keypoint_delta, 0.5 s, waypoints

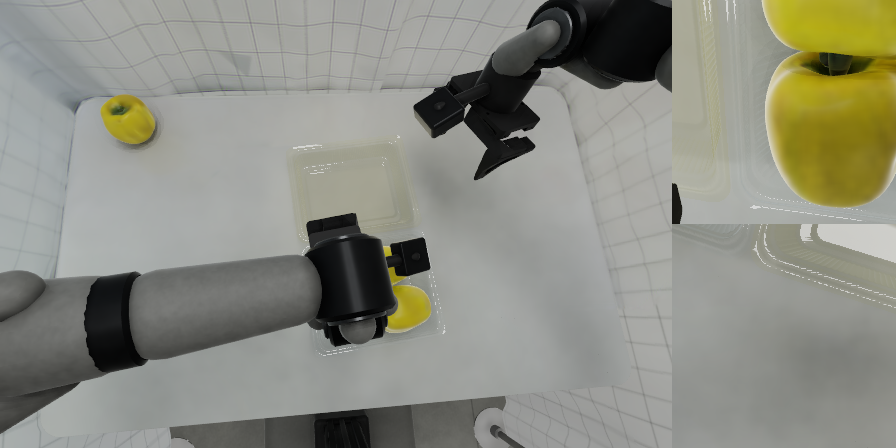R 209 438 216, -7 95 -31, -43 25 87, 89. L 36 505 58, 3 98 19, 20 18 -96, 89. Camera 621, 6 97 23, 100 -6 0

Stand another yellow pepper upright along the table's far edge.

R500500500502499496498502503 L507494486496499487500503498
